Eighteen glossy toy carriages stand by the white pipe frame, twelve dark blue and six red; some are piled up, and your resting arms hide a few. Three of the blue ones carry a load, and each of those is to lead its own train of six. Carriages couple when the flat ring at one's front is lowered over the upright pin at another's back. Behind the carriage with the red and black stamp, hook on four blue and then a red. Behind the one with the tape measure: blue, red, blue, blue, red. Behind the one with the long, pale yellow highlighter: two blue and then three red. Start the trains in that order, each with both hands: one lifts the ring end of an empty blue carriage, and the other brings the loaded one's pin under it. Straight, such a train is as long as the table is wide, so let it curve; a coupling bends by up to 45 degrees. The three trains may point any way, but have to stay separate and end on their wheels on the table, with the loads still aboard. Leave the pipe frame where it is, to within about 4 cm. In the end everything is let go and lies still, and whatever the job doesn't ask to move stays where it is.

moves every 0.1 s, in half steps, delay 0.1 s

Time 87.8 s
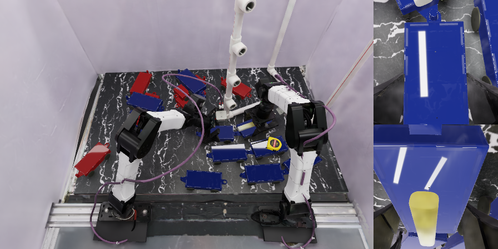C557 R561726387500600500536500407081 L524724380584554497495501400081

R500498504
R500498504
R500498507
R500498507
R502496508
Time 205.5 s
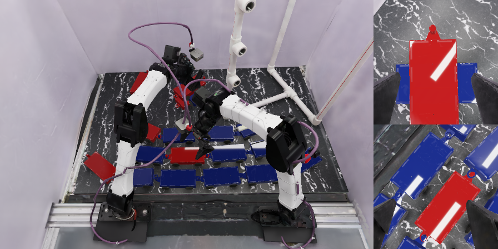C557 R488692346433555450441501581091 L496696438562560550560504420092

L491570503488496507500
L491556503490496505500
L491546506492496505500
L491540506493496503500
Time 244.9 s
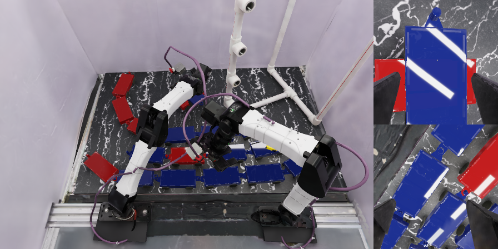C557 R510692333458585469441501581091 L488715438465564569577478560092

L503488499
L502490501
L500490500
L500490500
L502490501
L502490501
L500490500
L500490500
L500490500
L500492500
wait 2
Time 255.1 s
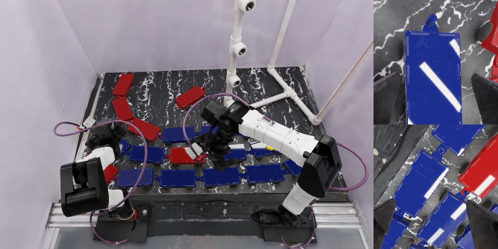C557 R510692333458585469441501581091 L399721377452561563563474573092

L500504496
L500504496
L502504497
L502504497
L500504496
L500504496
L502504497
L502504497
L500504496
L501502498
L502504497
L499502497
L501502498
L499502497
L501502498
L501502498
L501502498
L500490500504500500500
L499478502508500503500
L498454506517500504500
L497434512523500505500
L501432513518500505500
L504440512512502503500
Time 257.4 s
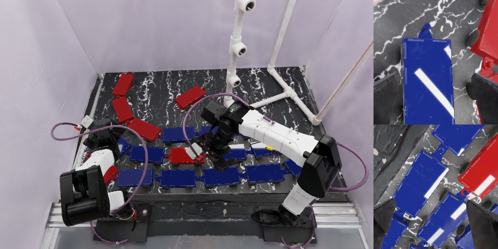C557 R510692333458585469441501581091 L399714378451555568564469571092

L525454521502512504500
L540458533497522505500
L581460559495542508500
L611468579491558511500
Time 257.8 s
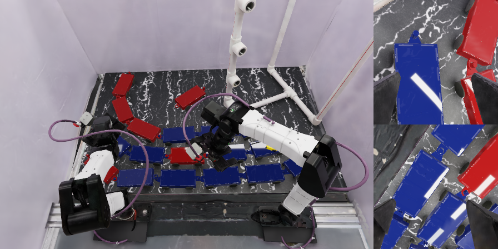C557 R510692333458585469441501581091 L402708380454551572568468566092

L639480594488572516500
L652488600485580519500
L660484603490584522500
L662478607495586523500
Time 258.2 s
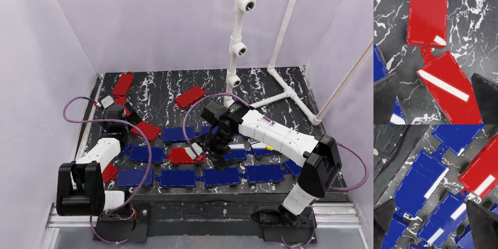C557 R510692333458585469441501581091 L422706392477554581588476541092

L664474608499588523500
L667474610502590523500
L669476606505590522500
L671480603505592522500
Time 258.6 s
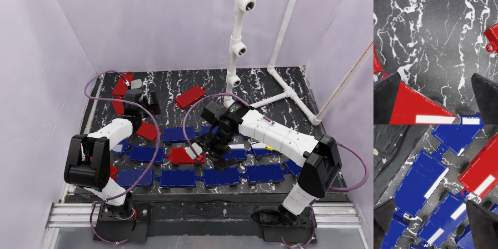C557 R510692333458585469441501581091 L445704409505555583599486503092

L673484597506594523500
L672486591506594523500
L664490582508590522500
L654494571507586519500
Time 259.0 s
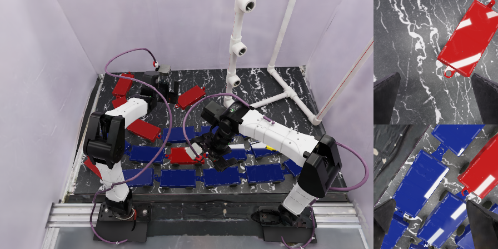C557 R510692333458585469441501581091 L469702426533554577593497462092

L631498551506576516500
L613502539505566515500
L589510521502554511500
L576512515501546510500
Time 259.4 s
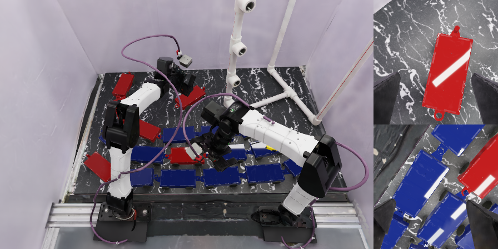C557 R510692333458585469441501581091 L487700438553553566575506435092

L557526503498536506500
L543536499497528505500
L531552492491520503500
L525558490489514502500
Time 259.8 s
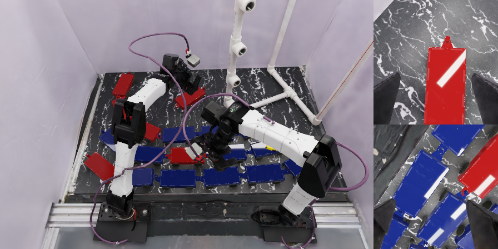C557 R510692333458585469441501581091 L493704441559555559565509425092

L522548492490512501500
L522536492493510500500
L522518492496510500500
L520508494497508498500
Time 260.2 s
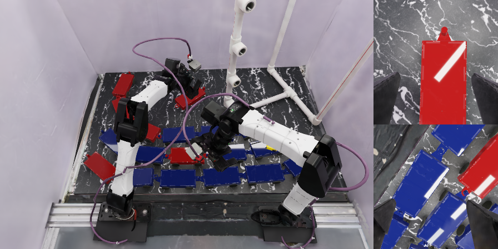C557 R510692333458585469441501581091 L494711440559559555564507423092

L520502494498508499500
L522502495498508499500
L522502495498508499500
L522500495498508499500
L518500495499508497500
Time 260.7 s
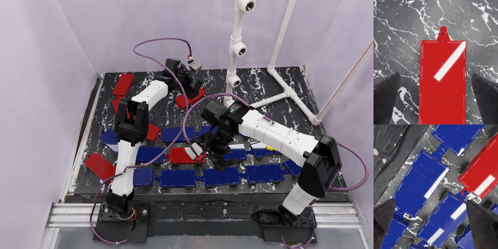C557 R510692333458585469441501581091 L494712440560559554563507423092

L510502495498506499500
L504502498
hold
hold
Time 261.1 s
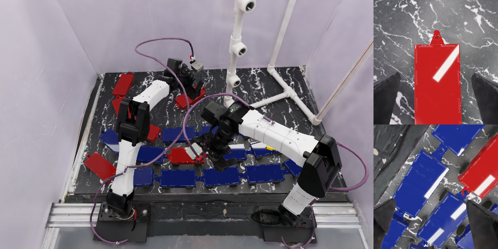C557 R510692333458585469441501581091 L496712439562559552561506421092

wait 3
L494508501498498499500
L490520501496498500500
L488534500494496501500
L487550499492496502500
L491560496489498502500
